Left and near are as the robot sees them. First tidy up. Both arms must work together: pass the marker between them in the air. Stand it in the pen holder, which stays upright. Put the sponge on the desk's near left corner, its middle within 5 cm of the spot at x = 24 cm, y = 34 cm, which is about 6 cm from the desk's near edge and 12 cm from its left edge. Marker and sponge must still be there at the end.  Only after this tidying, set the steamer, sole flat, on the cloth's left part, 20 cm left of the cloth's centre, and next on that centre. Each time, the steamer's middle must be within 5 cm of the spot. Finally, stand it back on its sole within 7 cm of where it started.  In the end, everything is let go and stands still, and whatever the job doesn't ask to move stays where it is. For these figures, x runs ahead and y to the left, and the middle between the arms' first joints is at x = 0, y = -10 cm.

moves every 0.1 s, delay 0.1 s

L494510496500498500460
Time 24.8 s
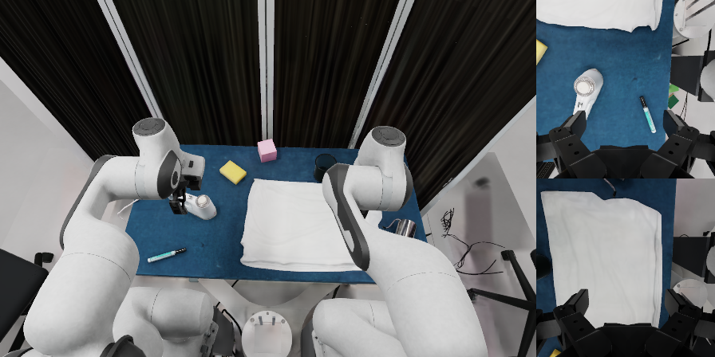C559 R561712351501600500494500400085e552627233 L434712357502600498495498400085e428627241

L488520492500497500460
L480531487500495500464
L475540483501493501472
L472544480501493501481
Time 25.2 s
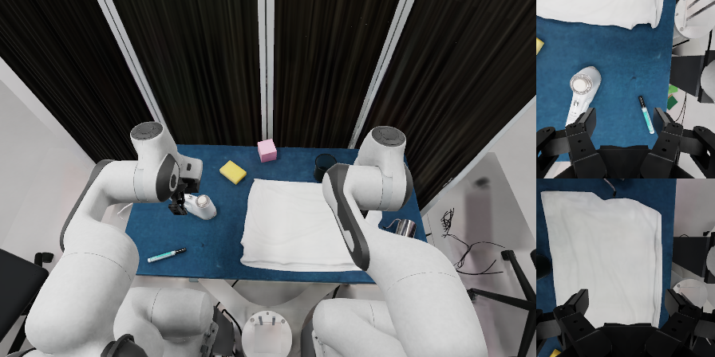C559 R561712351501600500494500400085e552627233 L431717356503600497498497400059e429627240

L479534483501495501490
L479533483502495501500
L478534483502495502500
L475538481502494502500
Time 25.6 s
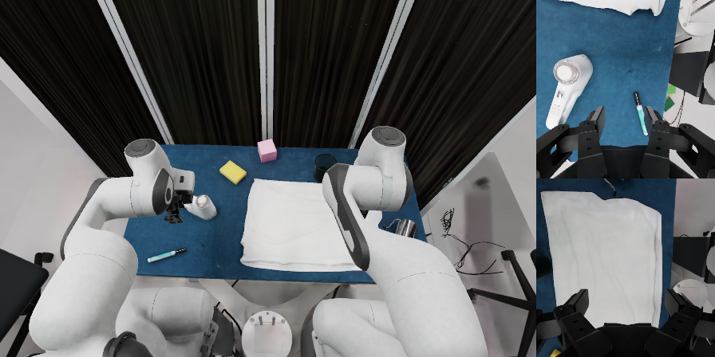C559 R561712351501600500494500400085e552627233 L424727352503600497505497400045e430628240

L480532484502495501500
L480533483501495501500
L478535483501495501500
L475539482501494501500
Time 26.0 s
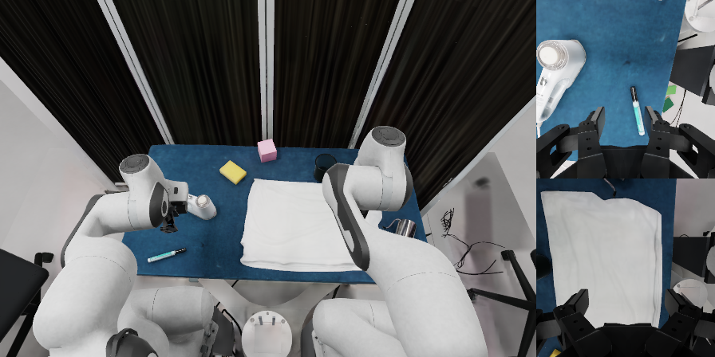C559 R561712351501600500494500400085e552627233 L418736349502600498511498401045e431628240

L480533485501495501500
L480535484500496501500
L478537484500496501500
L475542482500495501500
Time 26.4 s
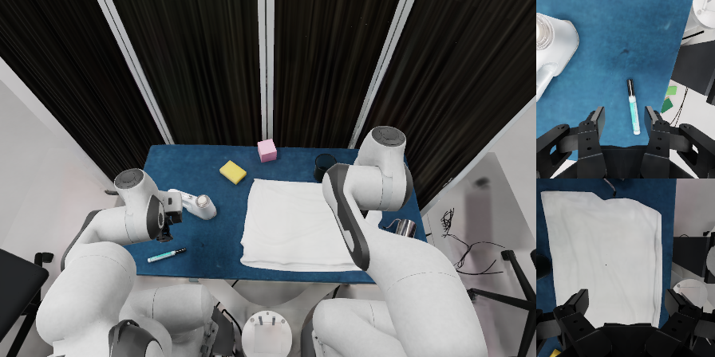C559 R561712351501600500494500400085e552627233 L412745345501600500517499401045e432627242

L480535485500496501500
L480536485500496500500e427505500
L485535487501495500500e416514490
L488534489501494500500e426514493
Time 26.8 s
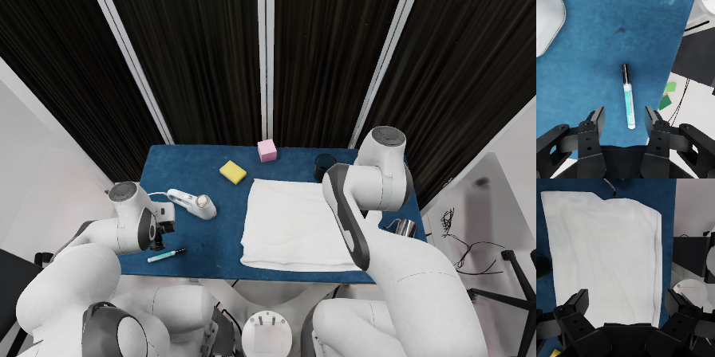C559 R561712351501600500494500400085e552627233 L404754340500600499521499402045e424626245

L490533490502494499500e445510501
L493527492501494499500
L495521494501495499500
L495517495500497500500
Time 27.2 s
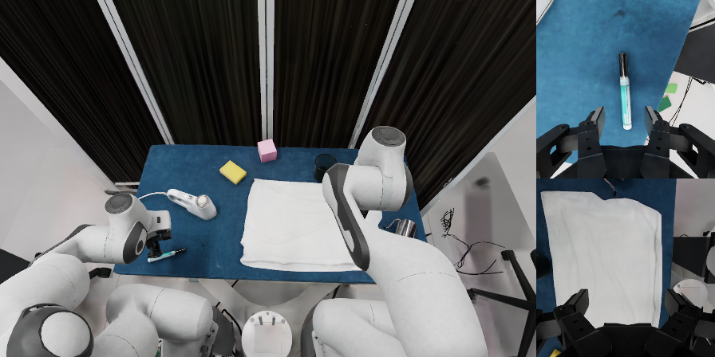C559 R561712351501600500494500400085e552627233 L400762337501600500525500403045e409629245

L496516495500497501500
L497515495
L498514496
L498513496
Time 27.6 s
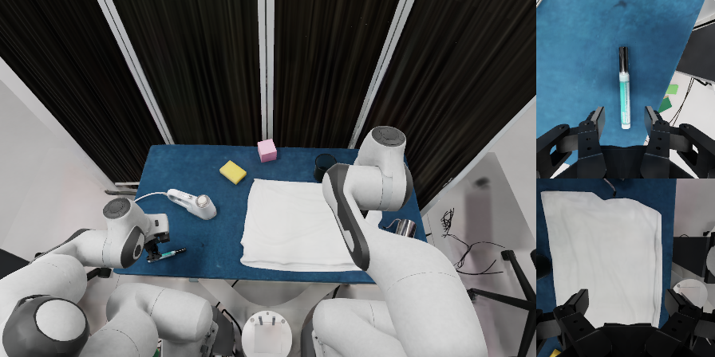C559 R561712351501600500494500400085e552627233 L398766336501600501528501404045e407628248

L497513496499498501500
L498511496
L499509497
L500506498
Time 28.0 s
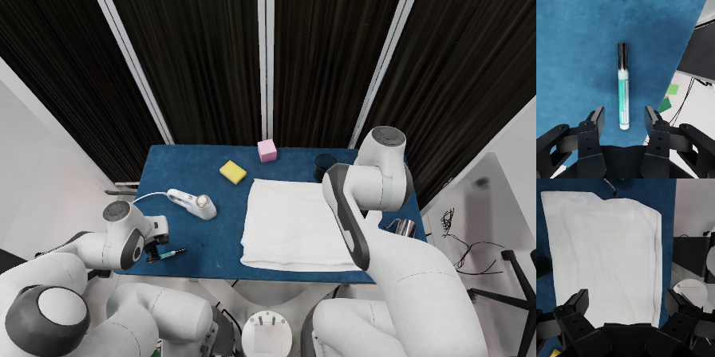C559 R561712351501600500494500400085e552627233 L397768336501600501529500404045e407627251

L501505499e496500505
L501504500
L501503500
L500502501
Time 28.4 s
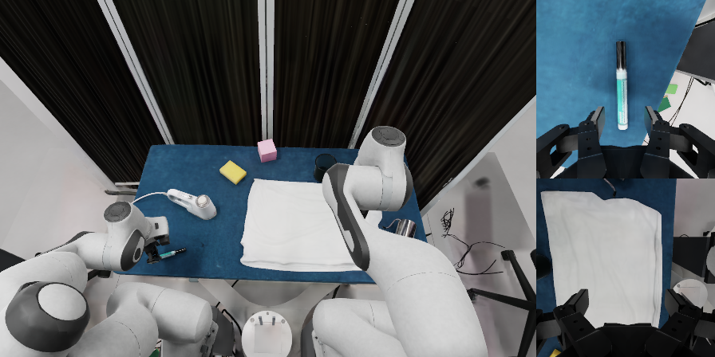C559 R561712351501600500494500400085e552627233 L397769335500600500529500404045e407627252

hold
hold
hold
hold
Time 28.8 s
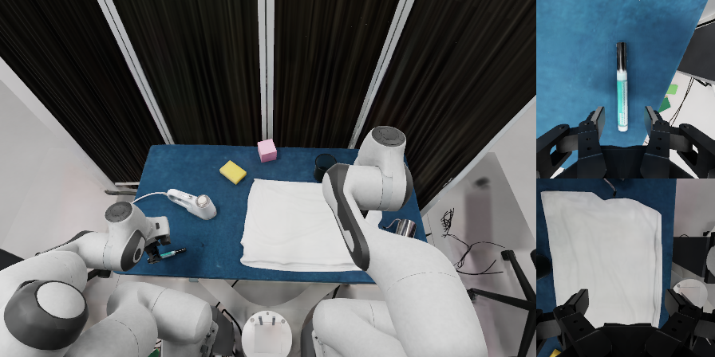C559 R561712351501600500494500400085e552627233 L397769335500600500530500404045e406627252

hold
hold
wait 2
L499504501
L498509502
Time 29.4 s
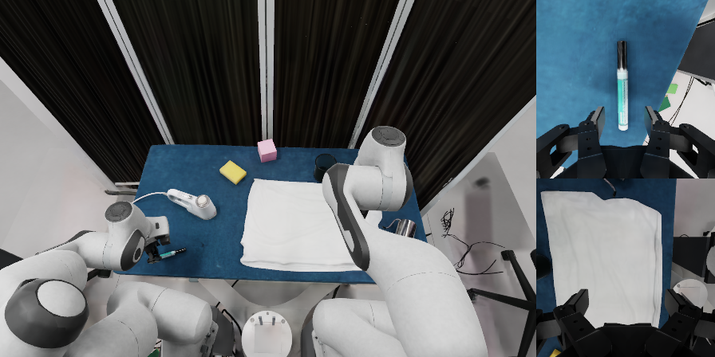C559 R561712351501600500494500400085e552627233 L397769335500600500530500404045e406626254

L498518501
L497525500499500500500
L496521498
L495522497497500501500
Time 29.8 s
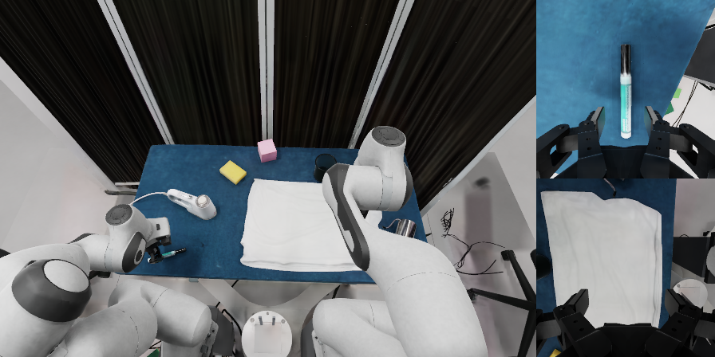C559 R561712351501600500494500400085e552627233 L397773337501600502530502405045e406625262

L495521498
L496521498
L495518497
L494516496498502502500
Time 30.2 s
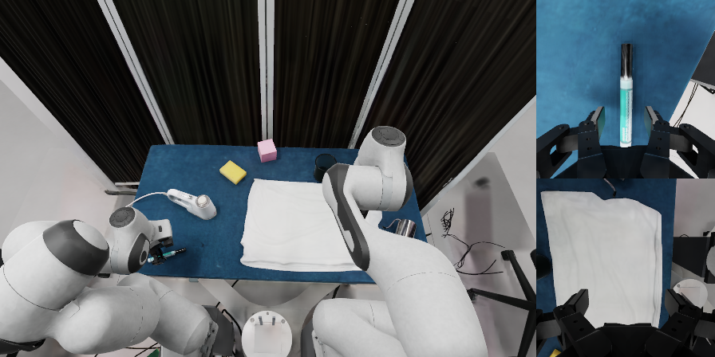C559 R561712351501600500494500400085e552627233 L397779337502600502532501405045e408623277

L495514495498502502500
L497511494
L499509493499502502500
L502510493
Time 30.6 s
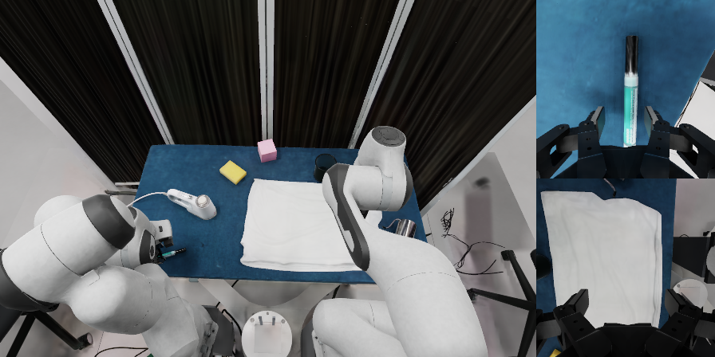C559 R561712351501600500494500400085e552627233 L395782338500600501532501405045e414622289

L504512492
L506513492e468508501
L508512493e469508501
L509512494498499497500e472508501
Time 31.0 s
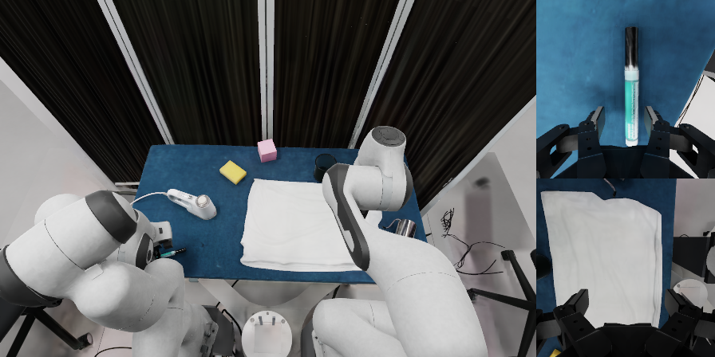C559 R561712351501600500494500400085e552627233 L394782337497600502529503404045e414623291

L510512495498499495500
L509510496498499495500
L509509496498499496500
L508508495498499496500
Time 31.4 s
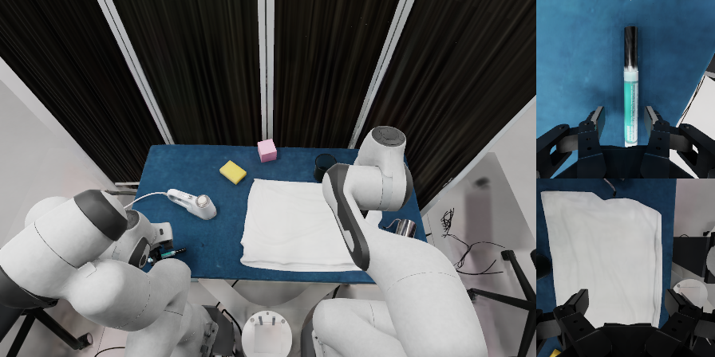C559 R561712351501600500494500400085e552627233 L394783337497600502530503405045e410624291

L509508495498499496500
L507507496498500497500
L505505496498500498500
L502503497
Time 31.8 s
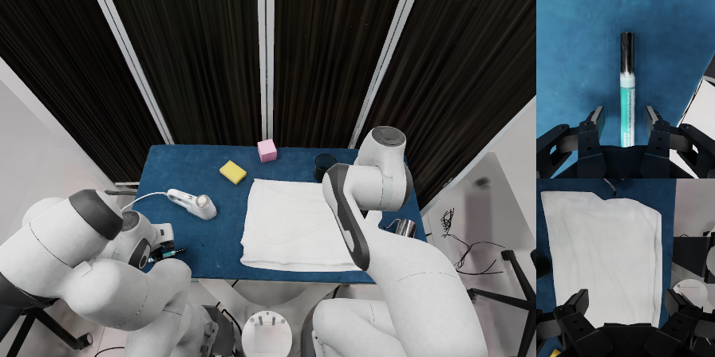C559 R561712351501600500494500400085e552627233 L396785336500600502530502405045e408624291

L500501498
L498500499
L498499500
hold
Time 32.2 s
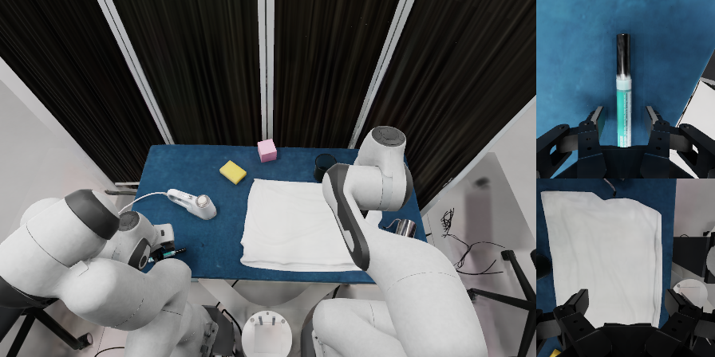C559 R561712351501600500494500400085e552627233 L396786336500600500530500405045e406625292

hold
hold
hold
R500500500500500500470 L500499499500500500460
R500500500500500500470 L500499499500500500460
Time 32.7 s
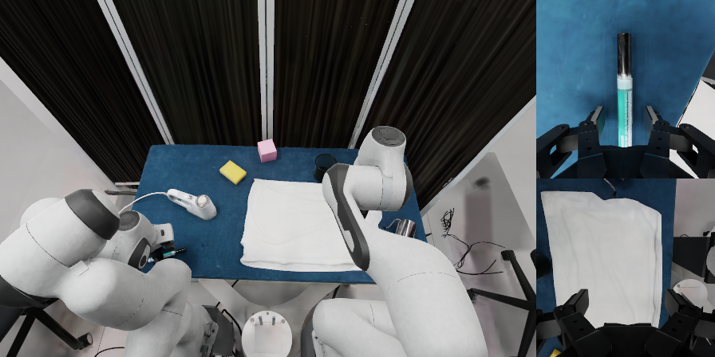C559 R561712351501600500494500400083e552627233 L396786336500600500530500405043e406625292

R500500500500500500473 L500499499500500500460
R500500500500500500482 L499499499500500500467
R500500500500500500492 L499499499500499500476
L499500498500500500485
